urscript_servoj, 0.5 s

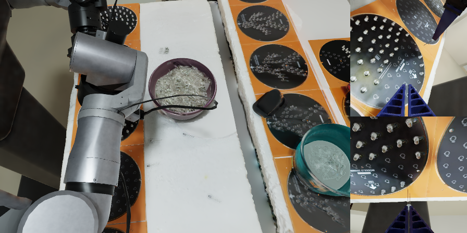R joints -66 -35 63 -110 -89 97 -4, 168 -51 65, -37 0 -93, 0 -100 0, 4. L joints 20 23 6 -123 87 86 128, 169 90 60, 9 -89 -44, -67 -38 64, 6. Camera 381 -323 643, 3 45 -89, 100 -7 0
servoj([-1.1489, -0.6080, 1.1053, -1.9141, -1.5499, 1.6907, -0.0622]) # right
rq_move(245) # right
servoj([0.3453, 0.4088, 0.1042, -2.1444, 1.5209, 1.5033, 2.2352]) # left
rq_move(240) # left

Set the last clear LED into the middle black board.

servoj([-1.1951, -0.6276, 1.1863, -1.8905, -1.5735, 1.6131, -0.0805]) # right
rq_move(255) # right
